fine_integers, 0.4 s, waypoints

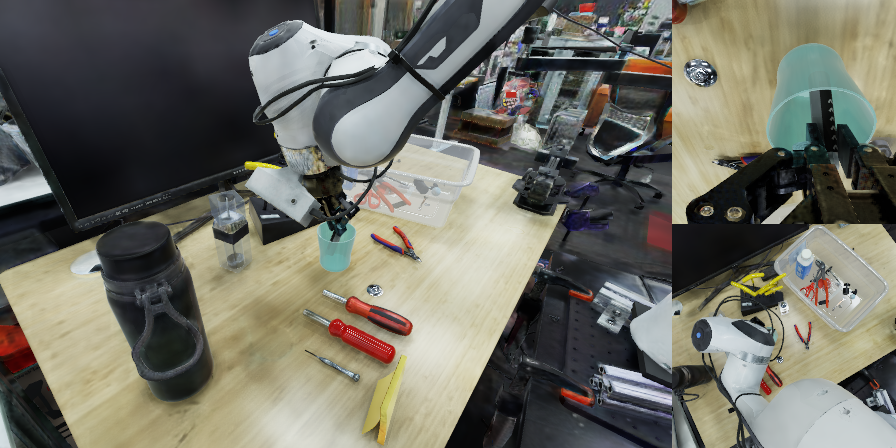R 565 128 87, -7 -36 -93, 98 -21 1, 17. Camera 293 569 434, 44 -71 -55, -83 -55 5
56537,12777,8709,22369,17943,-4111,1693

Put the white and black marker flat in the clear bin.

55068,8195,17676,21748,19702,-3122,0
